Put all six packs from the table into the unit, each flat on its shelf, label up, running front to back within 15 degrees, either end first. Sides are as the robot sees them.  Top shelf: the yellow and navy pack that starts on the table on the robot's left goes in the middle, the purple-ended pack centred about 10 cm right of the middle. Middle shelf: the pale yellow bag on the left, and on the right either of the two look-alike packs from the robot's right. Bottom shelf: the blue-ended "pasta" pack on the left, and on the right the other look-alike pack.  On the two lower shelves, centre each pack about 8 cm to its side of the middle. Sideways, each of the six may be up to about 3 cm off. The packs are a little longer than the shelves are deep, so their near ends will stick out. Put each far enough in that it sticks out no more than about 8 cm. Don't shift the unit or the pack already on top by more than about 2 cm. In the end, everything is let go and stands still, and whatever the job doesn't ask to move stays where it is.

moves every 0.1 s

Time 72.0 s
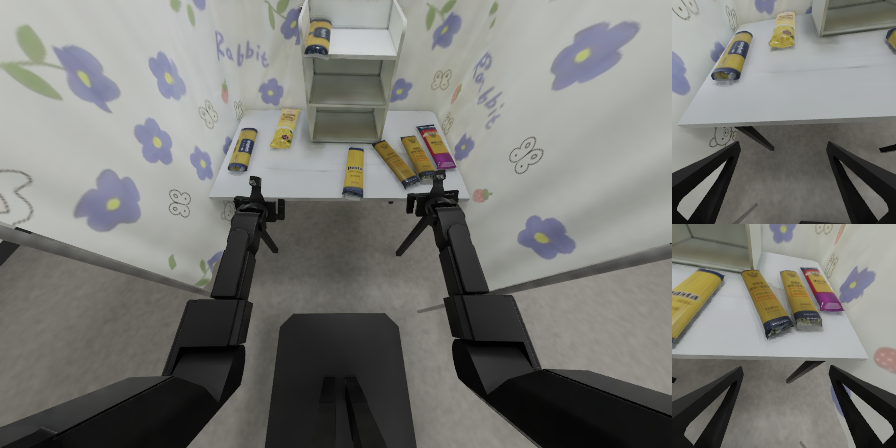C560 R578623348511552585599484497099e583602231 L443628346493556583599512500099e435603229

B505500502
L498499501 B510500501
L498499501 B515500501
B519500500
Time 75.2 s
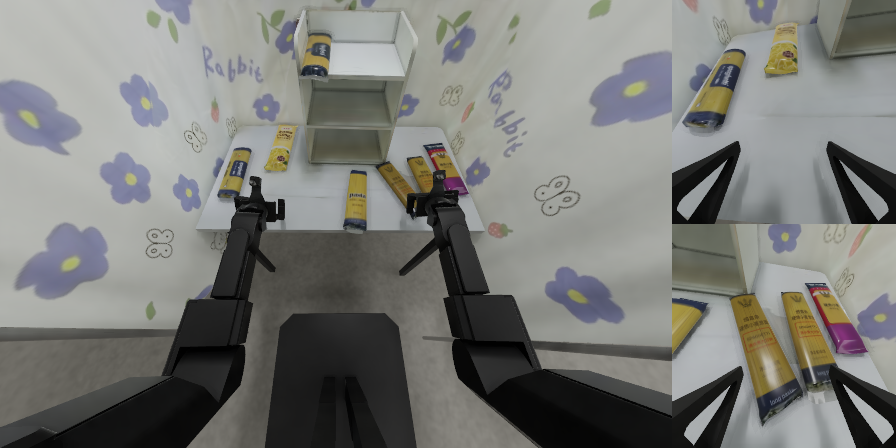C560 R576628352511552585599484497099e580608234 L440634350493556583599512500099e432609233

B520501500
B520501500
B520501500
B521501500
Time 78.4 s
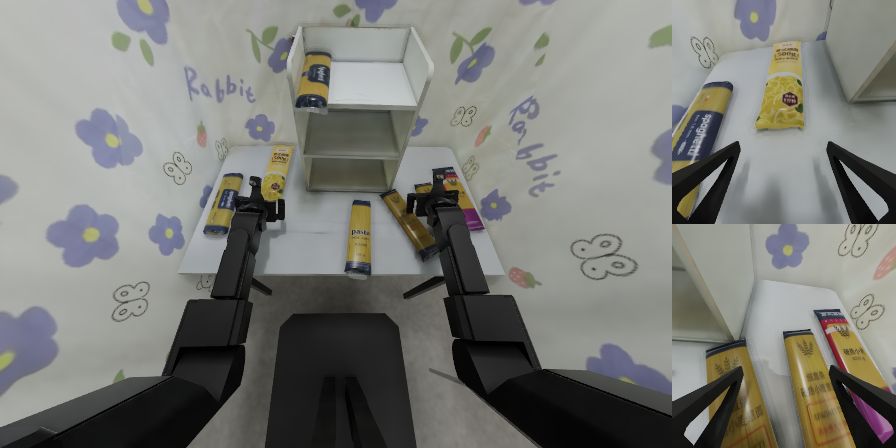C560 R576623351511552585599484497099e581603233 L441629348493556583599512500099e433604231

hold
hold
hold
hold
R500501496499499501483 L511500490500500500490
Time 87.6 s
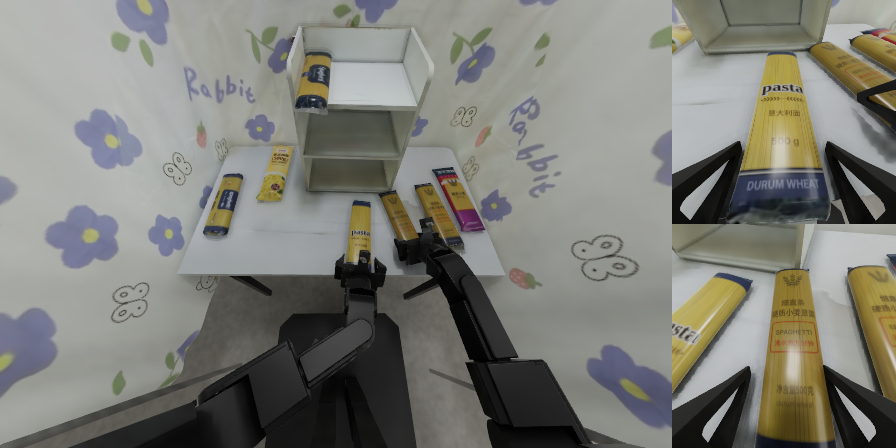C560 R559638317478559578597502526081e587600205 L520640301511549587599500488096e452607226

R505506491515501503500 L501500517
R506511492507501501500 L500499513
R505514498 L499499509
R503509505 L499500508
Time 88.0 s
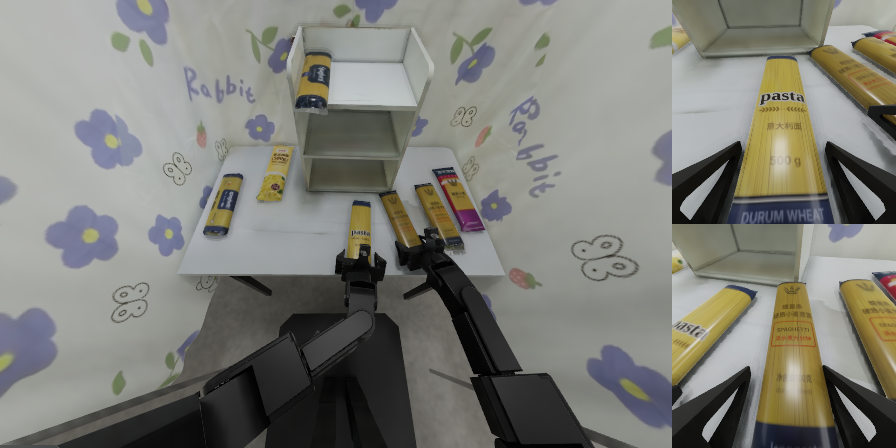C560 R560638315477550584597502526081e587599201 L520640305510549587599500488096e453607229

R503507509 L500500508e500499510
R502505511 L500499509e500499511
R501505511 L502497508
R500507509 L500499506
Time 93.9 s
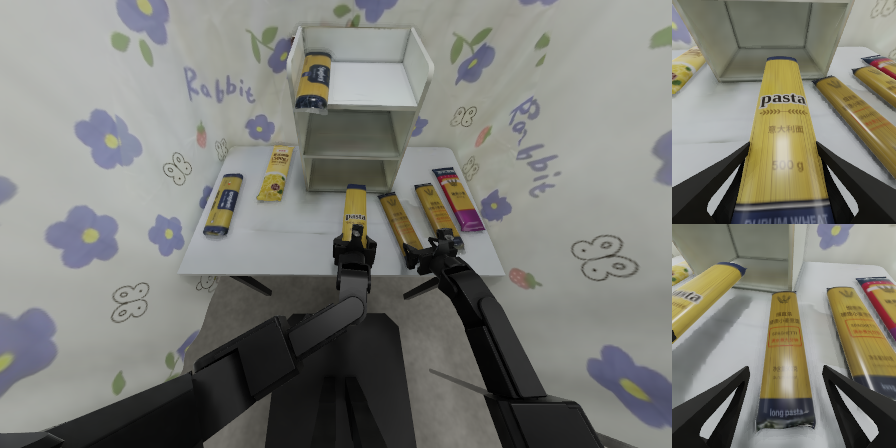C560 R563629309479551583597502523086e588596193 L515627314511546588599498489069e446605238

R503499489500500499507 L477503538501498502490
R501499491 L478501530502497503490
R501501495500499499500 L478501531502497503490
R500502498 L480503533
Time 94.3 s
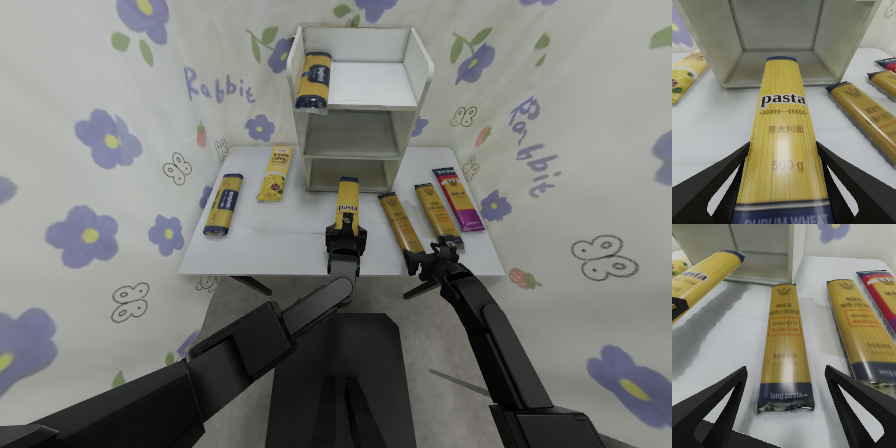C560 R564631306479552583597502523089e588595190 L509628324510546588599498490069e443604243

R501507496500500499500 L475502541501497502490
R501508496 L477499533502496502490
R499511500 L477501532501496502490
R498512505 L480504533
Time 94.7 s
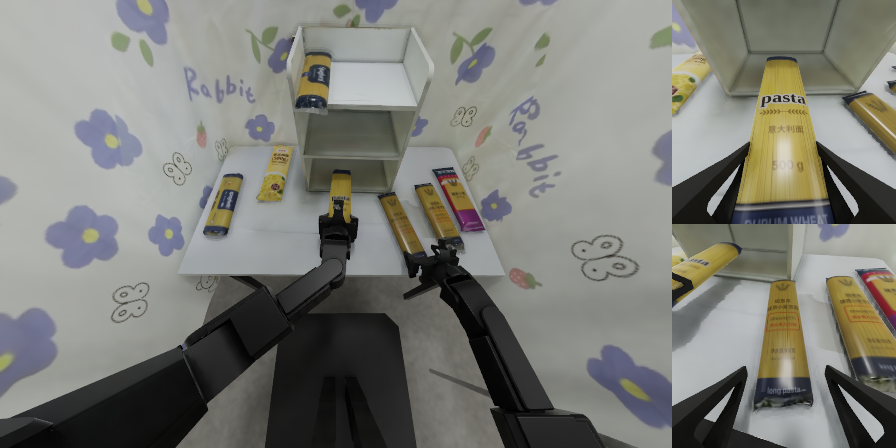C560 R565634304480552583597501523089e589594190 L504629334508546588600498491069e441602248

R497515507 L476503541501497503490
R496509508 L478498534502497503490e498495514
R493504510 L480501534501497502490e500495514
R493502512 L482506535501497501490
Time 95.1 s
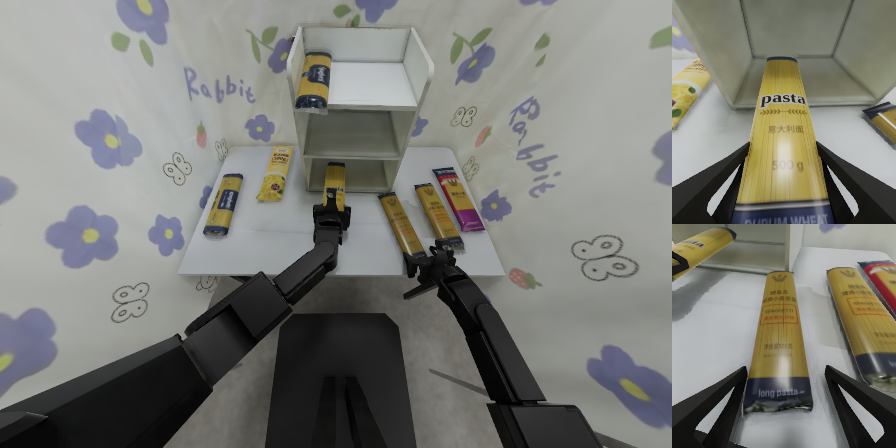C560 R565638306481553582597500523089e589595192 L498631345507545589600499492069e440600253

R492502515 L481507542500497502490
R493501512 L486500534501497502490
R491502512 L492499534
R490503513 L498502537
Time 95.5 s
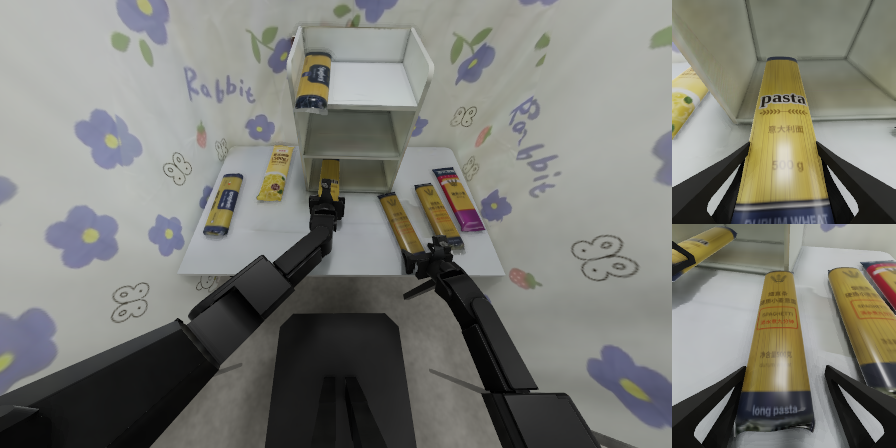C560 R565640309481554582597500523089e588596195 L495633356506545589600500493069e441597260

R490502514 L497502536
R490500516 L493500535499498501490
R491500515 L494503530
R490498515 L495504527
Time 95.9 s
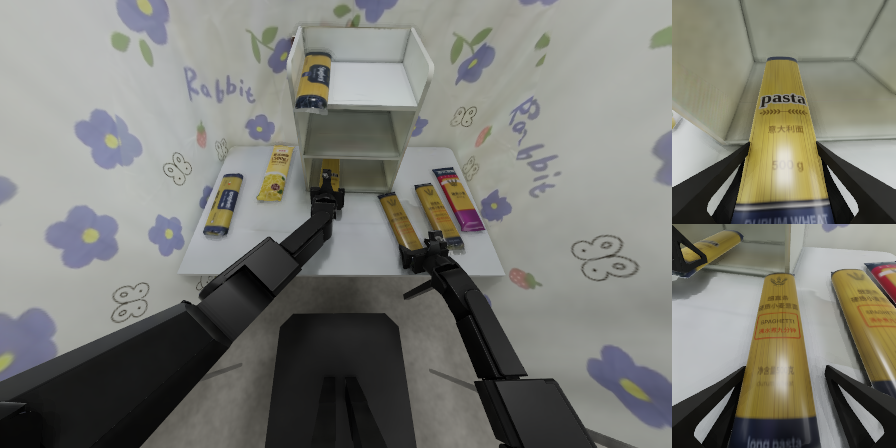C560 R564640314481553583597500523089e588598199 L494635367506546588600501493069e445594268

R491498511 L497501518
R491499509 L497500516499498500490
R492499508 L497500516
R491498509 L497499518499498500490
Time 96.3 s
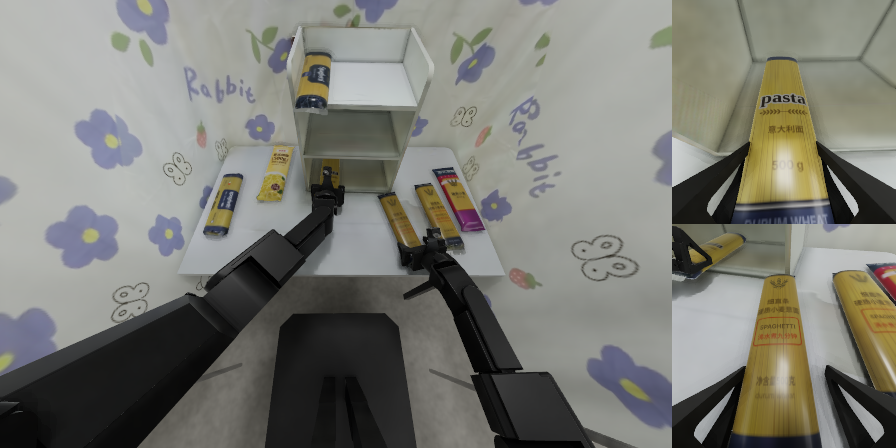C560 R563640315481553583597500523089e587599201 L495636371505547588600500494069e448592271

R492497509 L496500515
R492498509 L496501513498499500490
R492498509 L496502512
R491498509 L495503513
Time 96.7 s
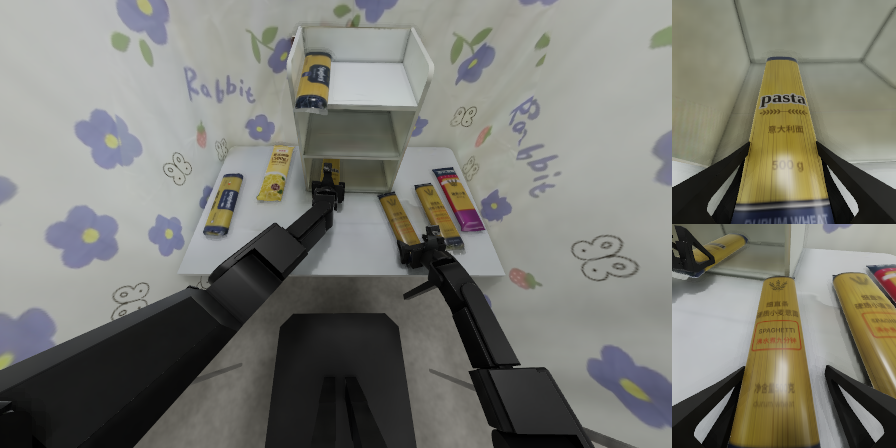C560 R563640317481553583597500523089e587599203 L495636374506548588600500493069e449590274

R491498508 L495504511
R491498506 L494504507498498501490
R492498505 L494504504498498501490
R492499504 L495504503
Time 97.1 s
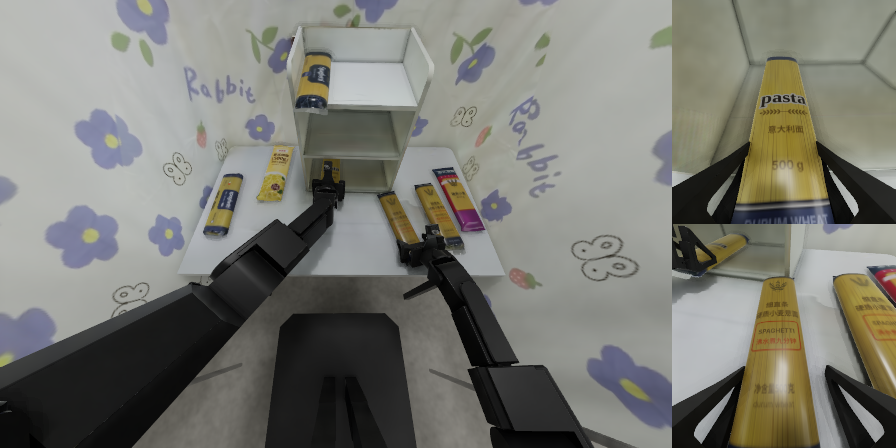C560 R563640318481553583597500523089e587599203 L495636376506548588600500493069e450589276

R491498505 L494504503
R492499504 L495503503
R493499503 L495503503
R497499502 L495503502
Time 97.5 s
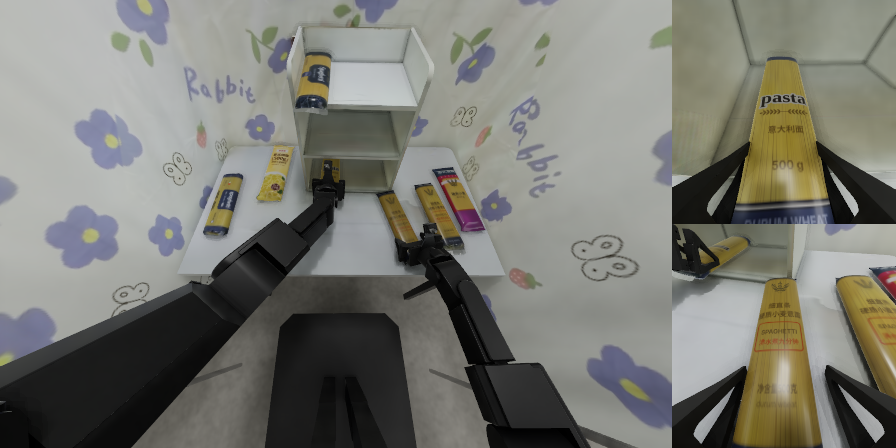C560 R562640319480552583597500523089e586600204 L495636377505548587600500494069e451589276

L496503501
L496502500
L497502500
L497502499
L498502499
L498502499
L499502499
L499502499
hold
L499502499
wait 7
R500500500500500499460
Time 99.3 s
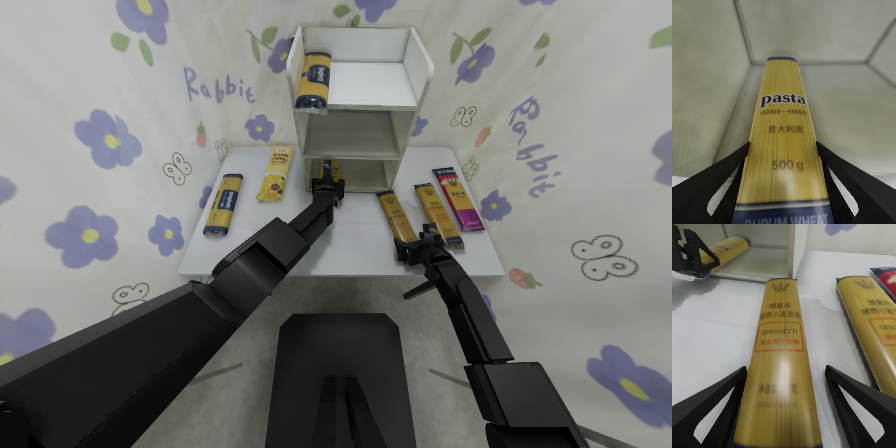C560 R561640319480552583597500523084e586600204 L495636377505549587600500495069e451589277

R500500499500500499460
R500500499500500500460
R502500499500500500469
R502500499500500500469
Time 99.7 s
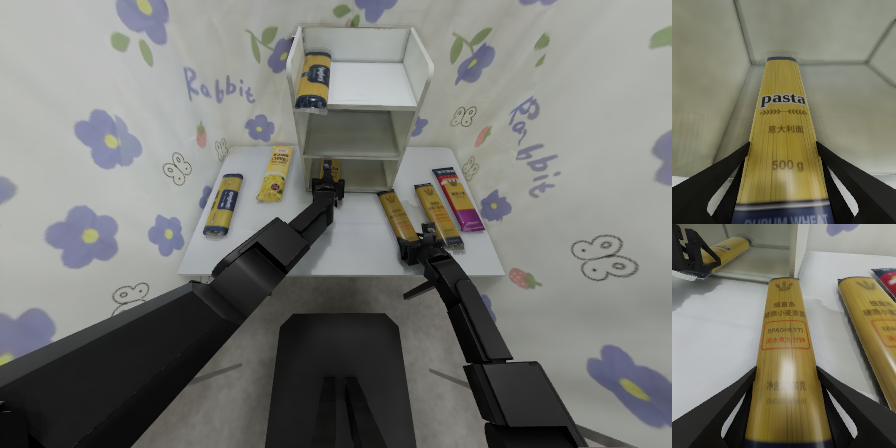C560 R560640319480552583597500524062e585600205 L495636377505549587600500495069e451589277

R502500499499500500469
R499501498
R495501497
R496490498500500500490
R497479498
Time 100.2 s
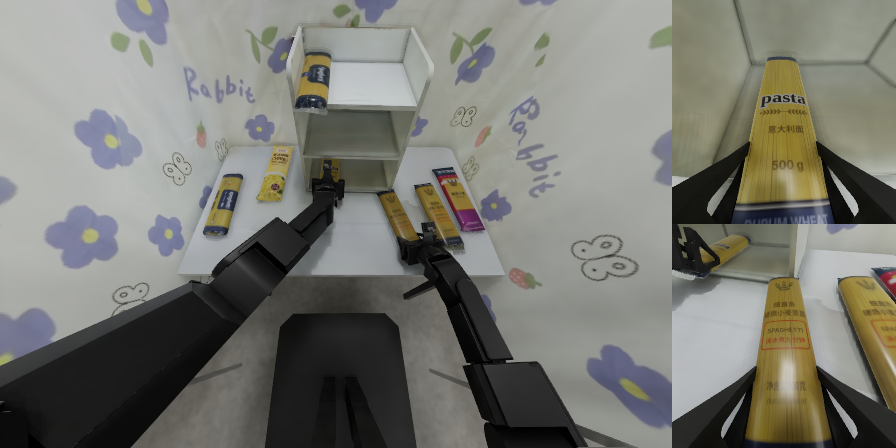C560 R560639319481554582597500523062e585600204 L495636377505549587600500495069e451589277

R498462493504500501490
R499449489508500502490
R501454496509500502490
R500466506508500501490
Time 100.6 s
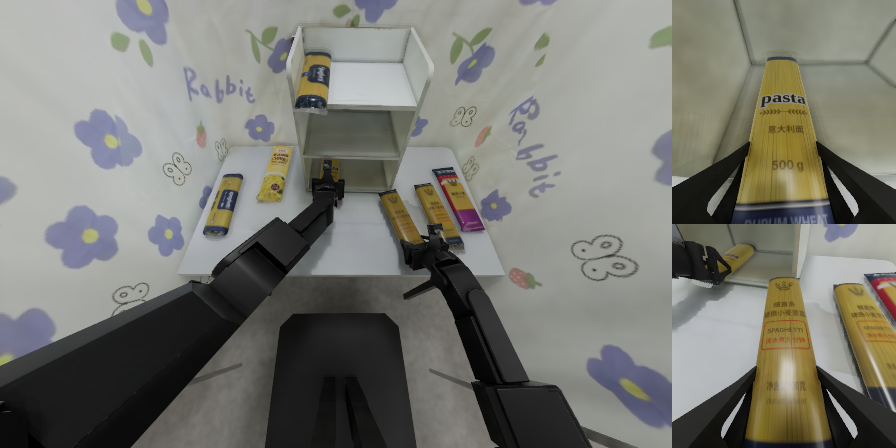C560 R560631313480554582597501523062e585598198 L495636377505549587600500495069e451589277

R500477510506499501490
R500481509505499501490
R501481509505500500490
R502481509505500500490
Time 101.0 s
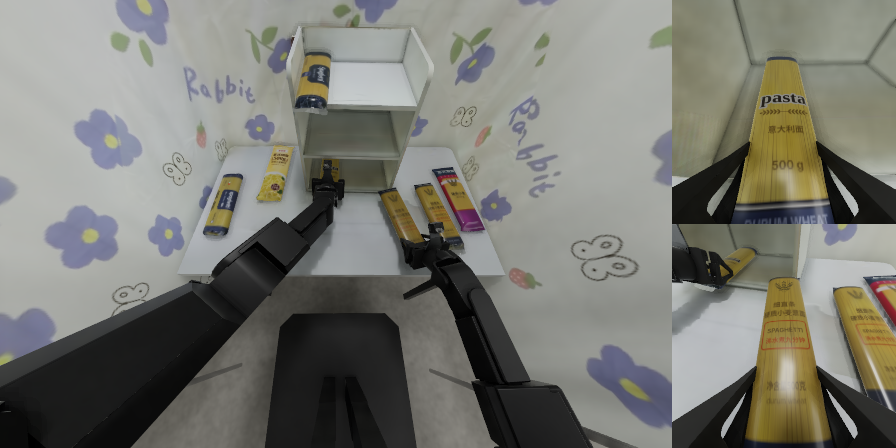C560 R559630314480553582597501523062e585598198 L495636377505549587600500495069e451589277

R501483508505500500490
R501490505503500500490
R500497501
hold
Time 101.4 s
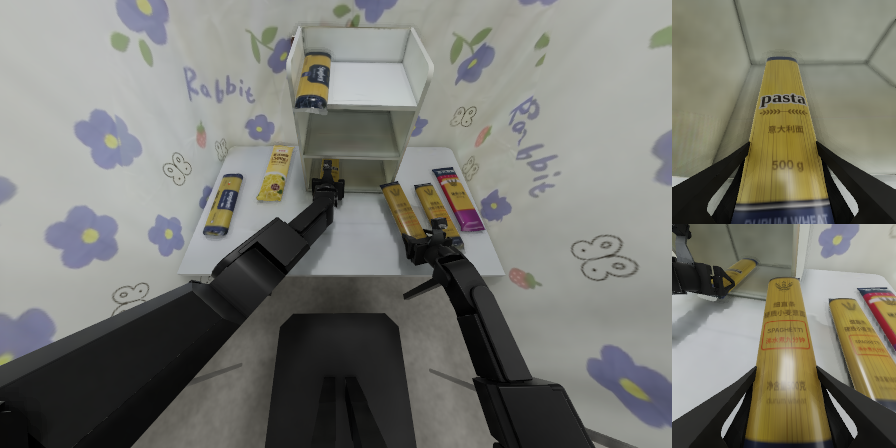C560 R560626315480550584597501523062e586599199 L495636377505549587600500495069e451589277

hold
R488501501 L500500500500500500520
R477502503 L500500500500500500520
R466502511 L500502490504500500519
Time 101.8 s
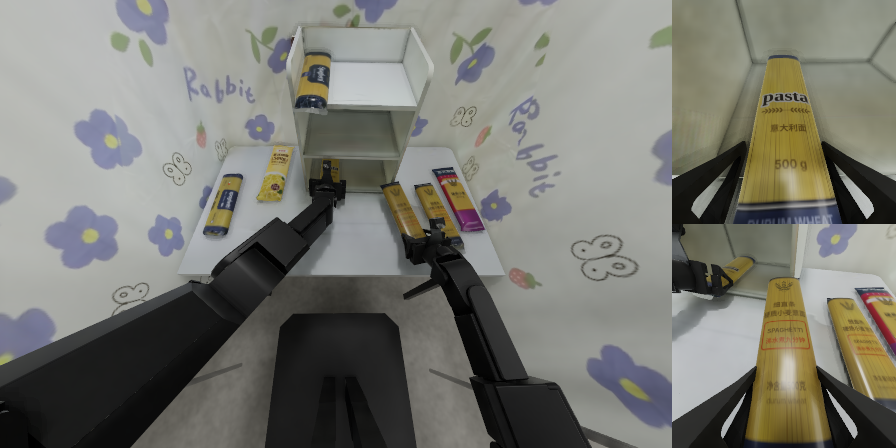C560 R558627316482551584598499522062e584599200 L493637377504548588600501495086e450589276

R455502518500500502490 L502501481509500500500
R469502515 L505504480506501499500
R479508514499503502490 L508502472502502499500
R483514514498505500490 L507492468502502499500
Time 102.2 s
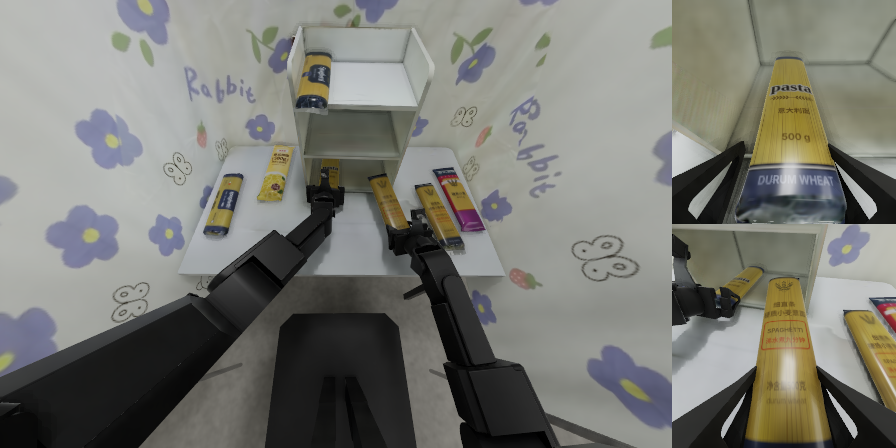C560 R548625323484548586598499519062e575603206 L491637370502542591600502497088e448593269

R479514520497505501490 L508493458503503498500
R477509516498502502490 L511495468502503498500
R480508518499503501490 L508488472502503498500
R484511520498505500490 L503483470502502499500
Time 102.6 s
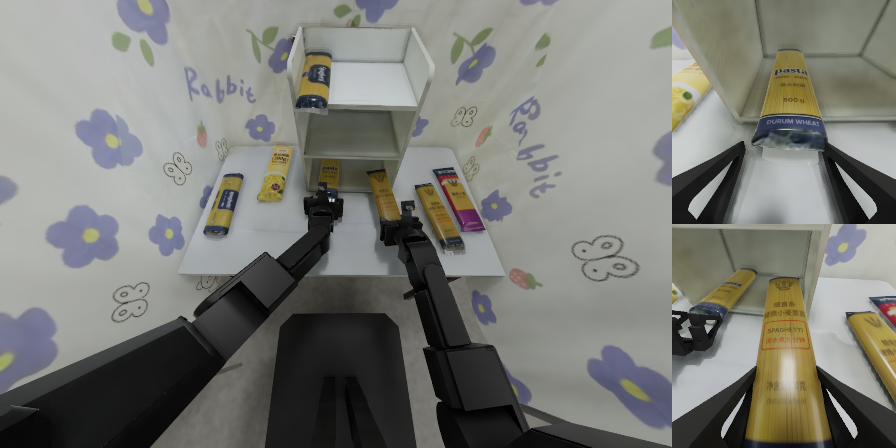C560 R544626330490549587599500512062e568605213 L490637358502541591600502497088e442598259

R479513525497505500490 L499481464502502498500
R480509517e490503522 L504491472500503498500
R481510516498502501490e494501522 L499489478500503498500
R482512518498502500490 L489487479
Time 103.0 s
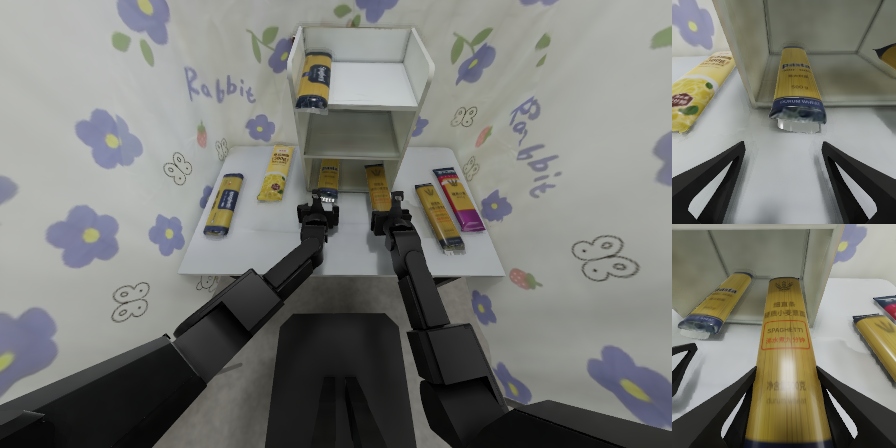C560 R540627338495549587600501506062e563607221 L486635348503543590600501496088e435599251

R485514524498504500490 L479485476
R485509519499503500490 L485493478
R483509519498502501490e493499525 L485492482500500498500
R487512521498502500490e498498528 L480488485
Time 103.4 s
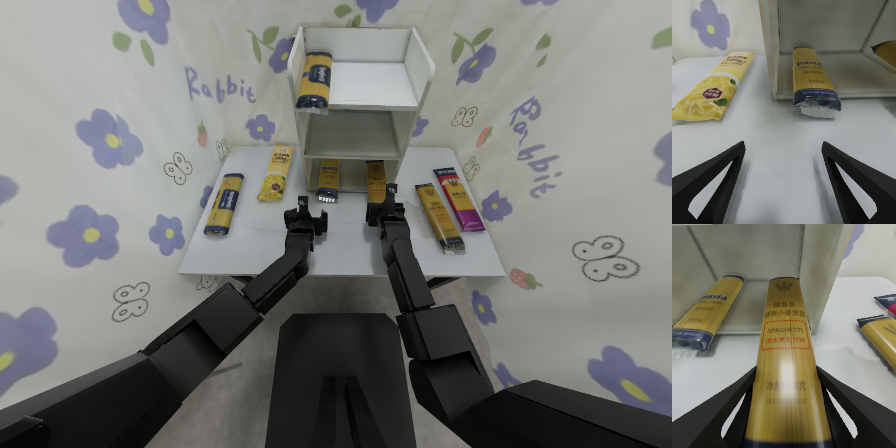C560 R539632348500549587600502500062e562610232 L478637343502543590600502497088e428602245

R485512526498501499490 L473489482500500498500
R489510520 L477494485
R490511517 L481492487
R488512517e500495524 L481492486500500497500
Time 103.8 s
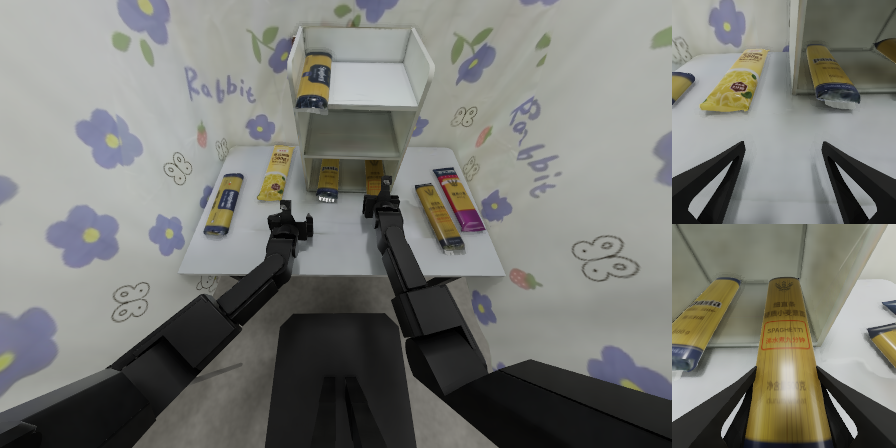C560 R537630354503549587600501496062e559605239 L465632336502544590600501497088e416596238

R489511522498500500490e502493530 L472492483
R490507518 L477493487
R495508514 L479492488500500499500
R497511511497499499490 L479492487
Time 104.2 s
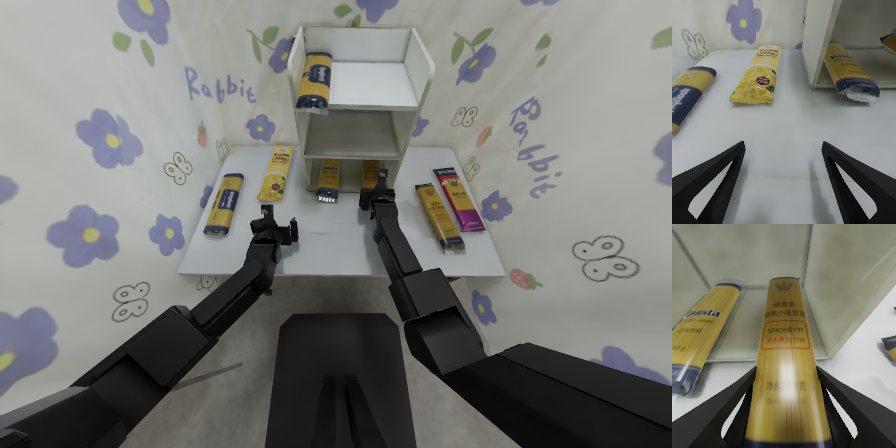C560 R536634363502549587600502497062e562607250 L455635333500545589600501500088e410596233

R497513513497499499490 L472493484500500499500e481490476
R497508512e505494518 L477495488e486492480
R496508512498500499490e506493520 L480494489
R497510513497498497490 L480493488500501498500
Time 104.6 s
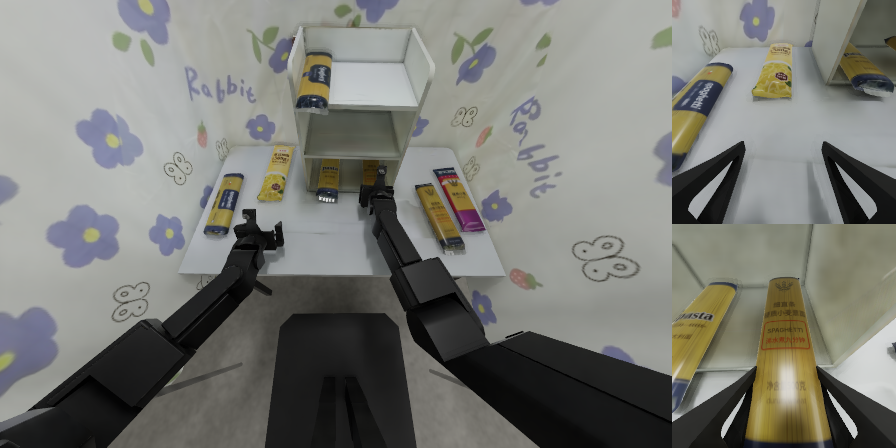C560 R536636368502551586600502497062e564605255 L444635328499547588600501500088e404592226

R496512514497498498490 L469494485499500500500
R496510511498499498490 L477495489
R497510508497499499490 L485495491
R495511506497499499490 L490495492500500498500
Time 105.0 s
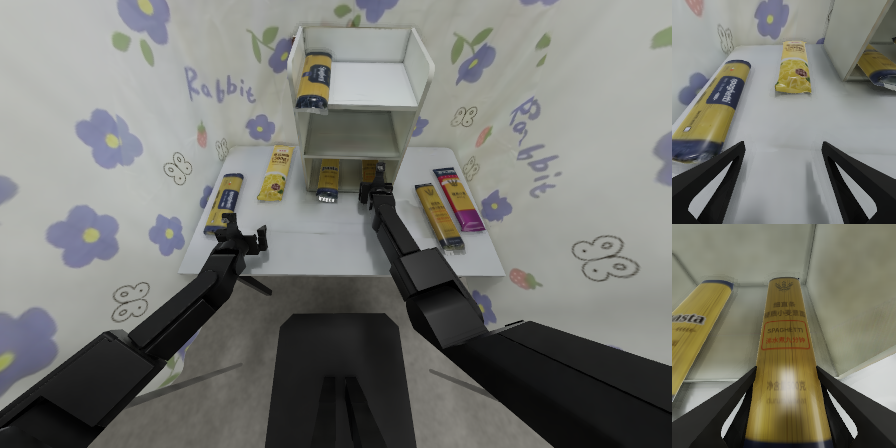C560 R535634370502552585600501497062e562599258 L431631323499548588600501500088e394583220

R496510507 L489496491
R496508506498499499490e502494513 L490495493
R496507505e504494512 L495496494
R495505505498498498490 L498497495
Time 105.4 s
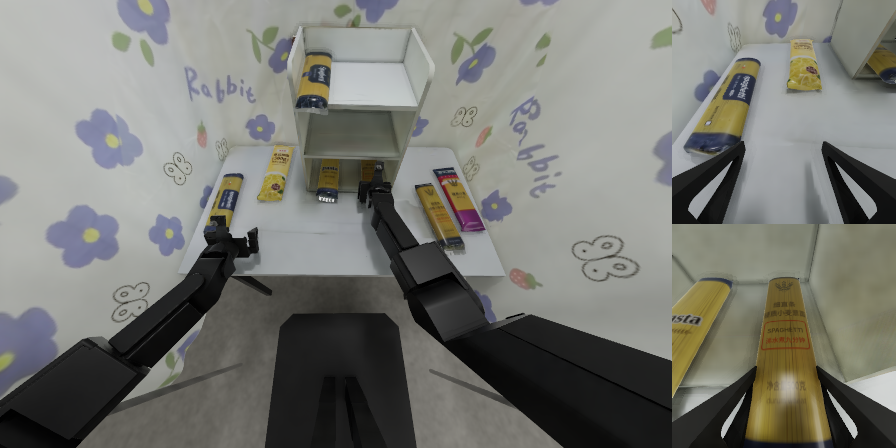C560 R534635372502553585600502497062e562598261 L426630321498548588600502501088e391579218

R498506504 L499497495
R498506503 L498497495
R497507503 L498498495e500499492
R497506503 L499498496e501500492
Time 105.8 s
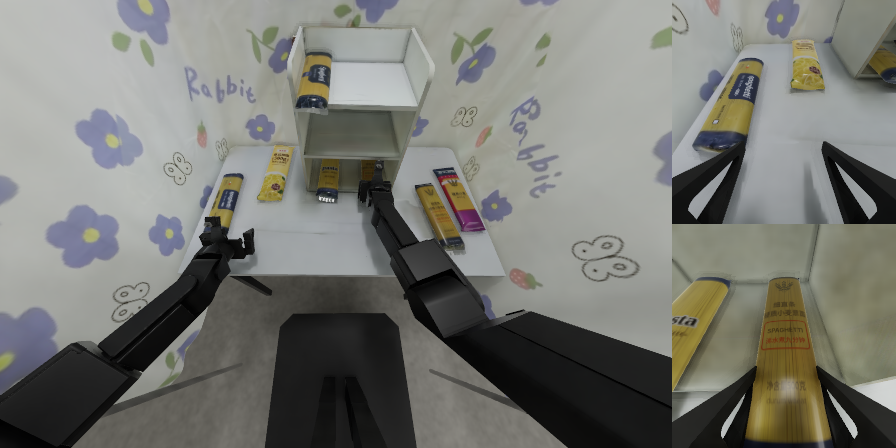C560 R535636373502554584600501496062e562597263 L423630320499548588600501501088e390578216

R497506502 L500499496
R496506501e502497507 L504500497
R496506500e502497506 L506500497
R497506500498498497490 L506499498
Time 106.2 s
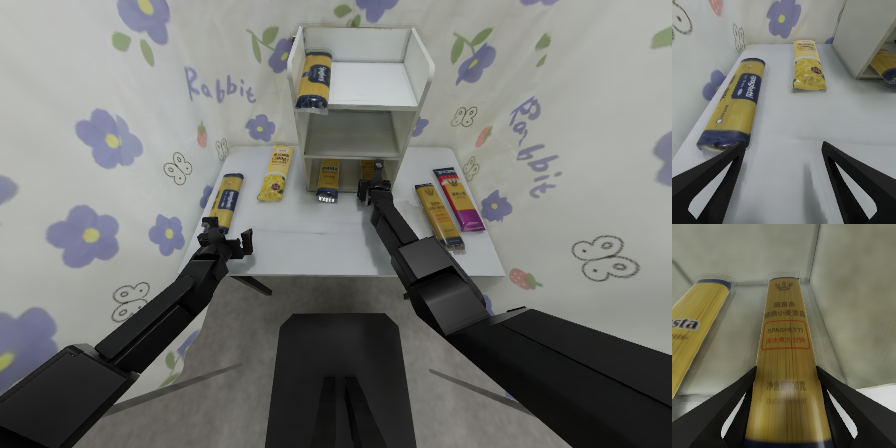C560 R534636374502554584600502496062e563597264 L422630320499548588600501501088e390578215

R499506499498499498490 L506500498
R499506499 L506499498
R498506498 L505500498
R498505498 L504499499
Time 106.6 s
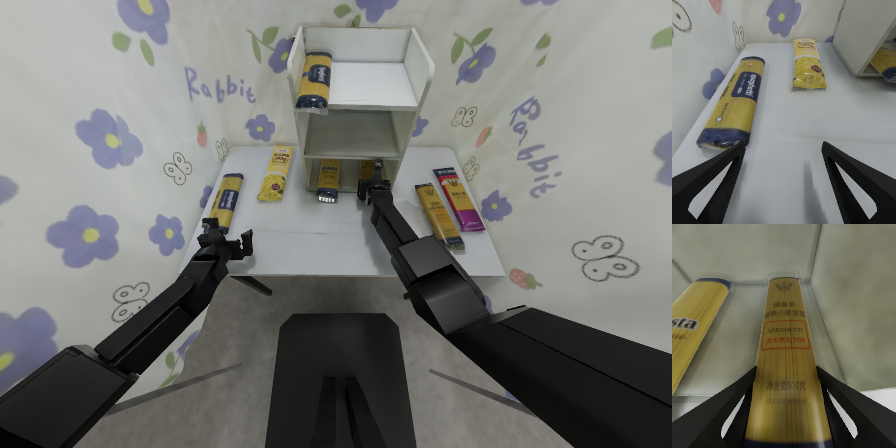C560 R534636374502554584600501497062e563596265 L422630319499548588600501501088e390578215

R498504498 L504498500
R499504497 L503499500
R499504497 L502500500
R499504498
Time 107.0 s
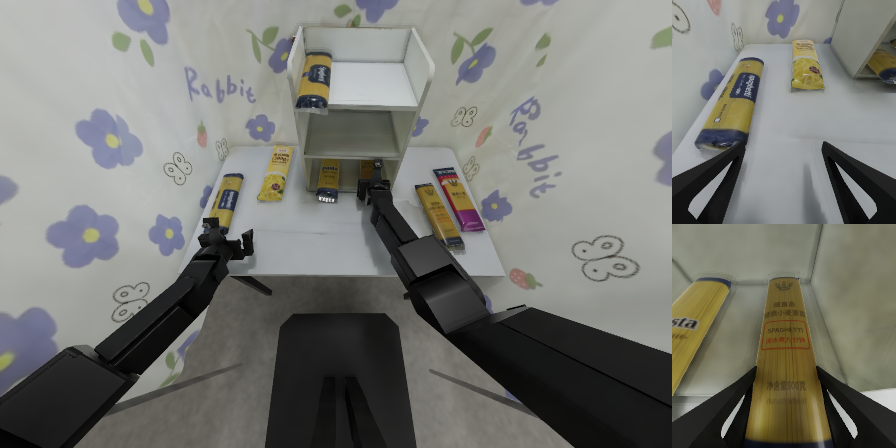C560 R534636374502554584600501497062e563596265 L423630319499548588600501500088e390578214

R499503498
R500504498
R500503498
R500503498
R500503498
R500503498
R500502499
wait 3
Le509509491
Le519516483
L499501499499497498500e522519481
L498502499
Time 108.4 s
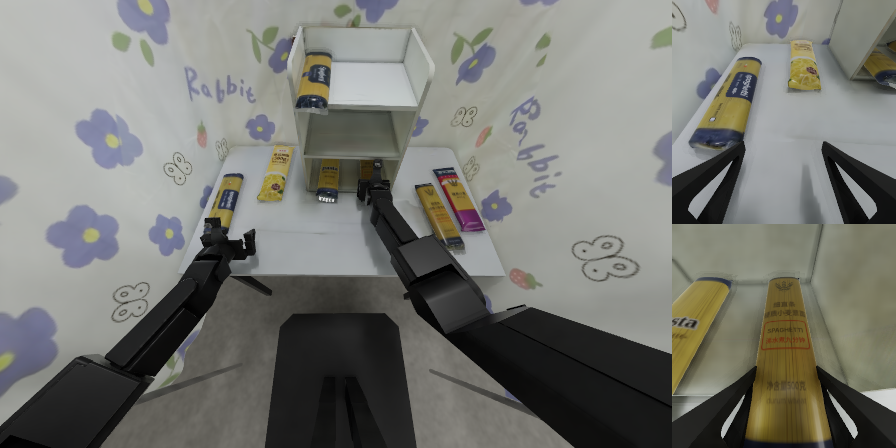C560 R534636374502554584600501497062e563596265 L425630319500548588600499501088e395583210

L496500500
L497500500
L496500500
L498501499
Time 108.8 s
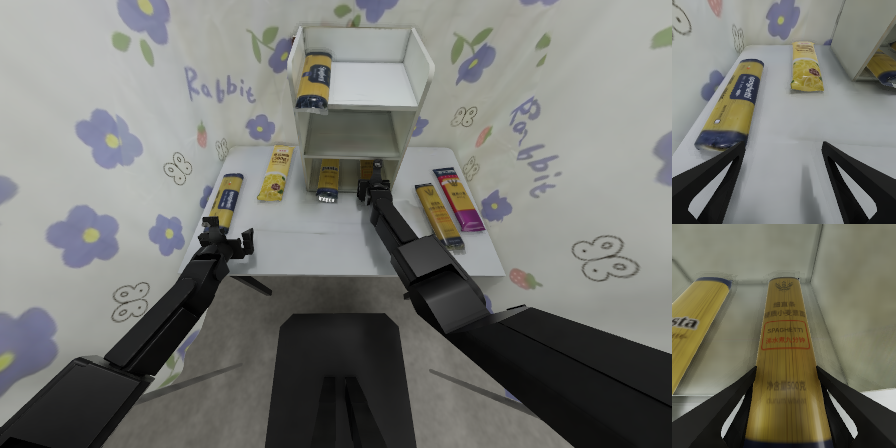C560 R534636374502554584600501497062e563596265 L423629319499548588600500501088e396583210

L501502499
L502502499
L502501500
hold
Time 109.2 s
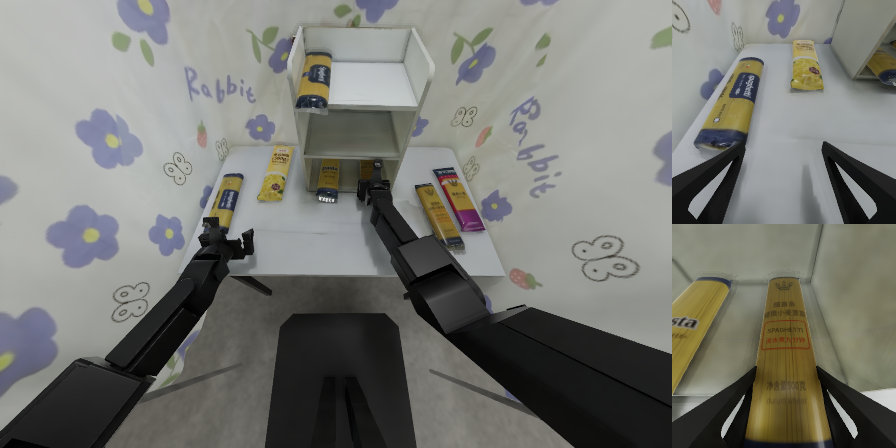C560 R534636374502554584600501497062e563596265 L423629319499548588600500501088e396583209

R500501500500500500520 L495500499500500500508
R501500500500500500520 L490501497500500500508
R500501491505500500519 L484502495499500501505
R499499484510500500500 L482501496
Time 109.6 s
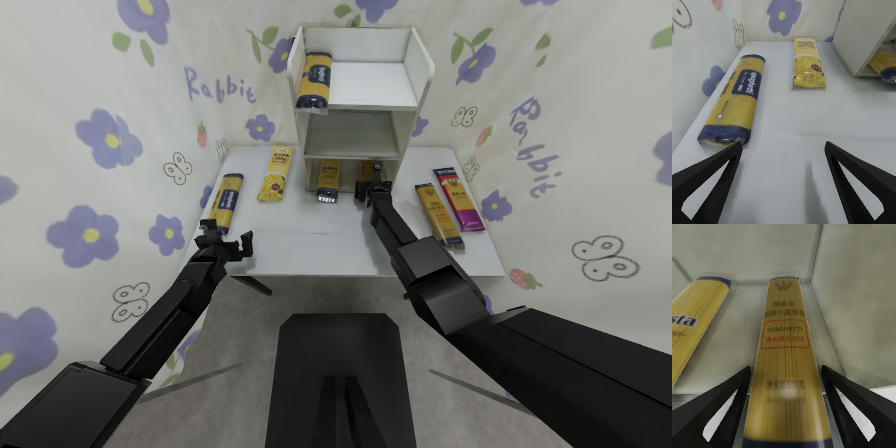C560 R534637373502551586600501497081e563597263 L421630318500549587600499501095e395582208

R498502468507500500500 L482499498
R499497462505500500500 L485499498
R500490463505500500500 L488500497
R505484467504499500500 L488500497
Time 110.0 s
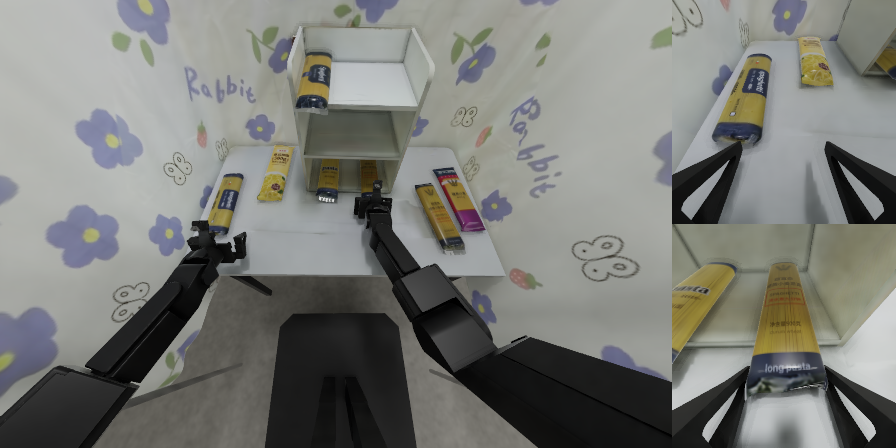C560 R533641358503549587600500497081e565602249 L416630317499549587600500501095e393580207

R507479469504498501500e521506468 L488499499
R511477471504499500500e522504469 L489500499
R516481471503498501500 L490500499499499500500
R519482473503498501500 L490499498
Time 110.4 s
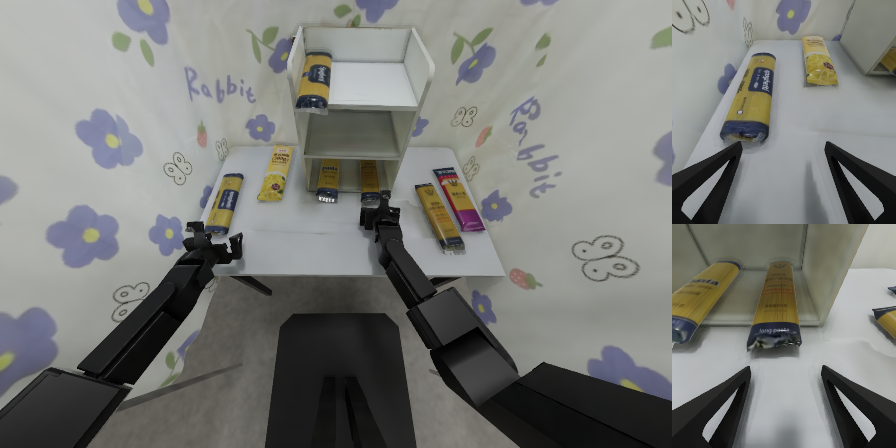C560 R538637345501549587600500499081e573604237 L414631316499549587600499502095e392579206

R526482473503499501500 L490498499
R529483475503499501500 L489499499
R530483476502499501500 L489500499
R532483478502499501500 L489500498
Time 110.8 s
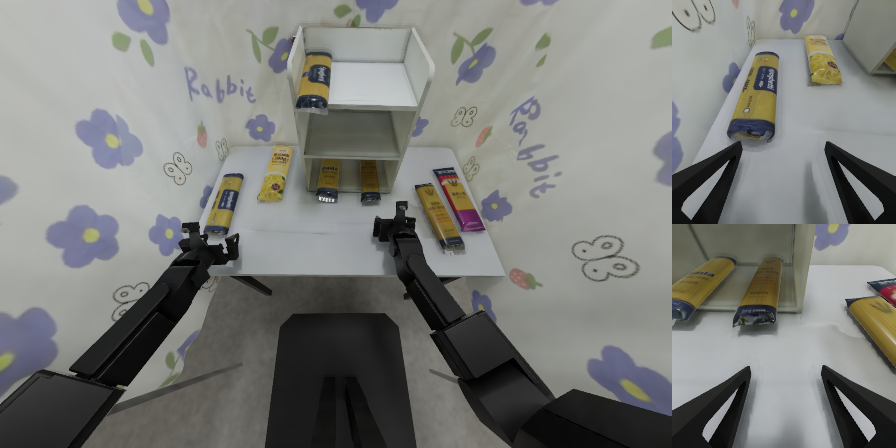C560 R548636335498550587600500502081e583603225 L411631315499550587600499502095e391577206

R533482479503498501500 L489499498
R533484479503498500500 L489499499
R534484479 L489499499
R533484480502499501500 L489499499
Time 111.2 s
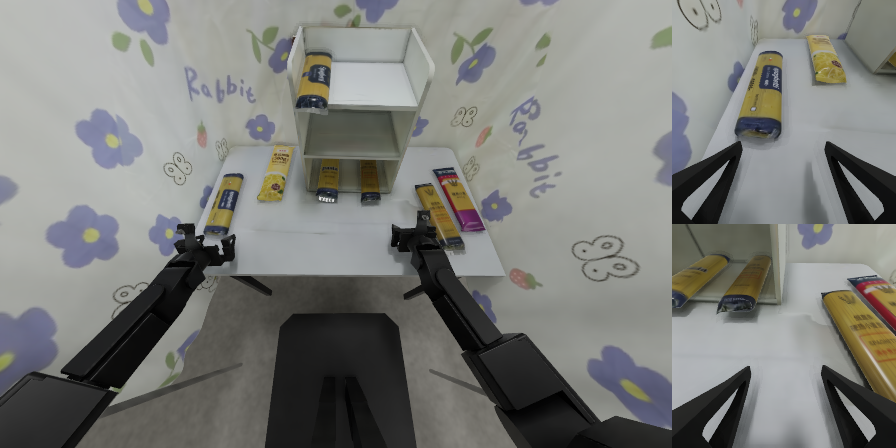C560 R560634326496551586600500505081e594598216 L408631315499550587600499502095e390576205

R532484480502498501500 L490499498
R534484480 L489499499
R533486480502498500500 L490499499
R531487480 L489500499
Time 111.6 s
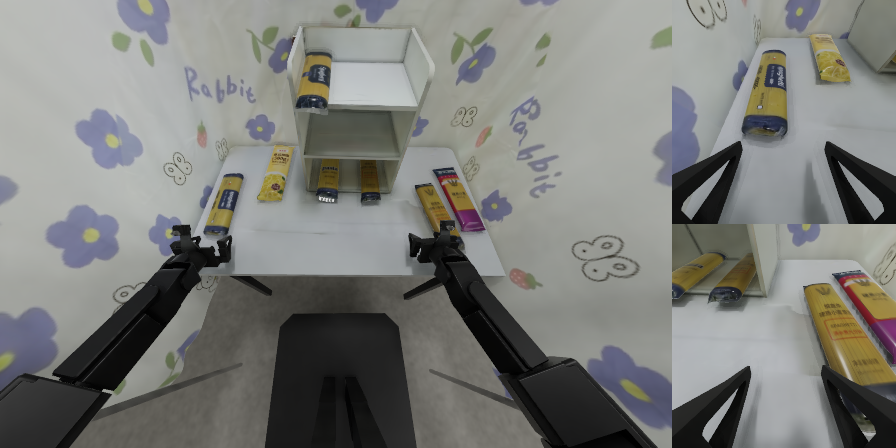C560 R572633317493551586600501508081e605591207 L406632314499550587600499502095e389575205

R533486481502498499500 L489499498
R533487481 L489499498499499501500
R532489480502498499500 L489499499
R529490482 L491499500
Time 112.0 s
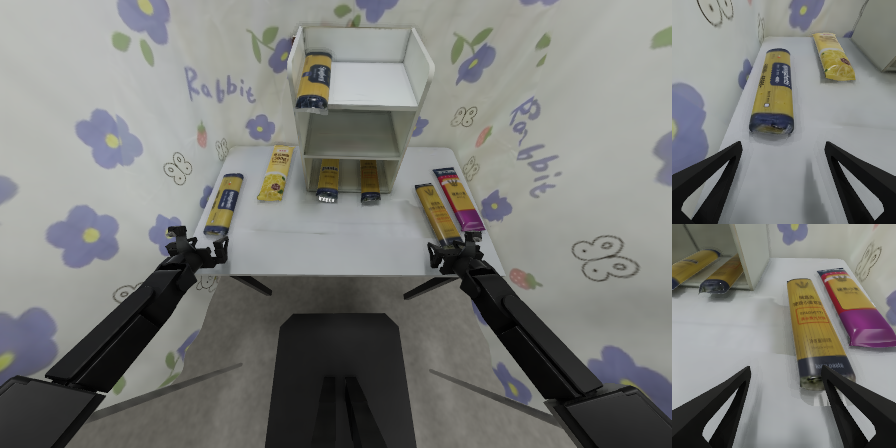C560 R585632308491551585600501510081e614582199 L403632313498550586600500502095e388574204

R519490489501499500500 L492499500
R515492493501498500500 L492498500
R513492494502498500500 L494498500
R518496491e507489490 L493498499
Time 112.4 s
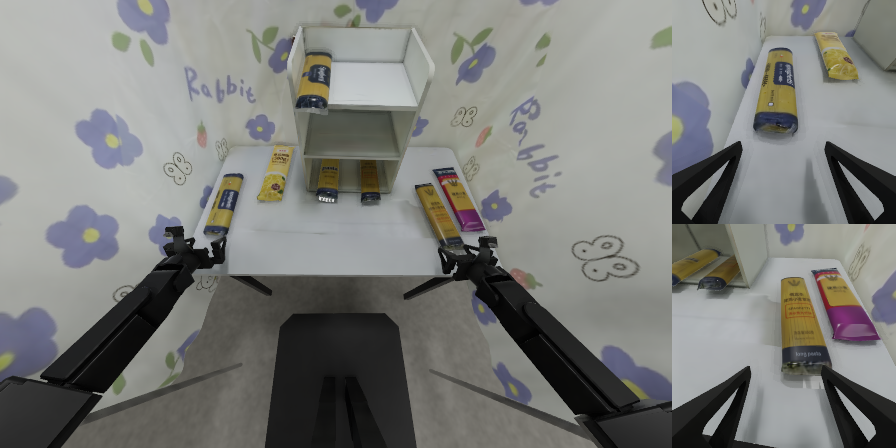C560 R590631305489551585599501513081e618577196 L401632313498550586600500503095e387573204

R514497492e504492491 L494499499
R513499494 L495499500
R511499495500500500500 L495498501
R512498496 L495497501
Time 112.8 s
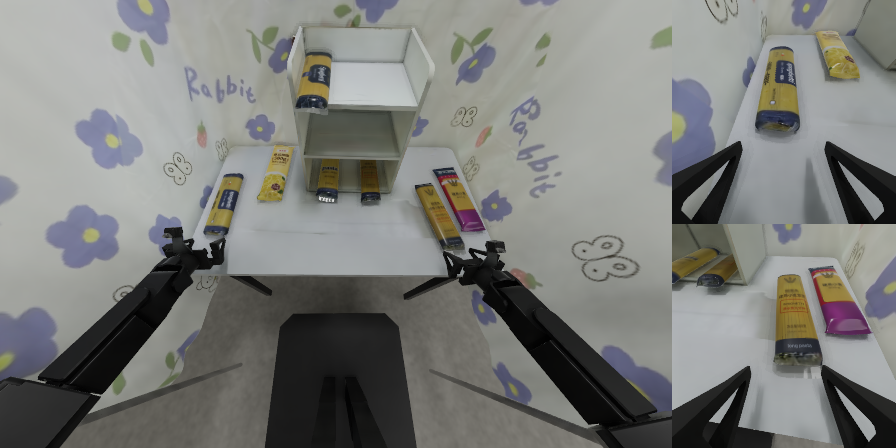C560 R594632302489551585599501513081e619575194 L400632312498551586600500503095e387573204

R511498497 L495497501
R510498497501500500500 L495498500
R510499496 L496499500
R509498497 L496498501
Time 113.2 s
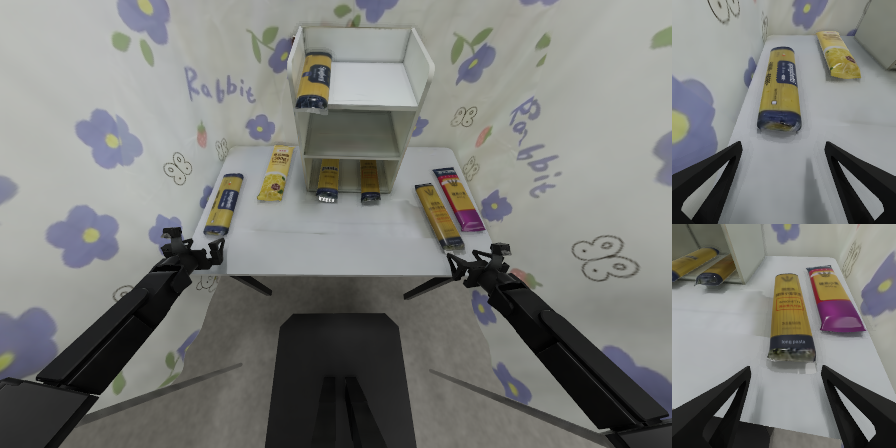C560 R596632301488551585599501513081e620573193 L400632312498550586600500503095e387572204

R506498499 L496497501
R503497501 L497497501
R503496501 L498498501
R503496501
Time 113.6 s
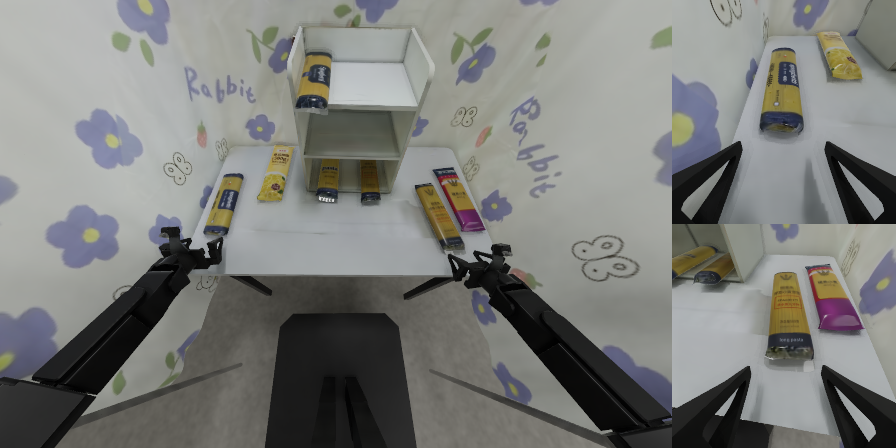C560 R597632301488551585599501513081e621573193 L399632312498550586600500503095e386572204

R503496501
R502497501
R501498500
R499498500
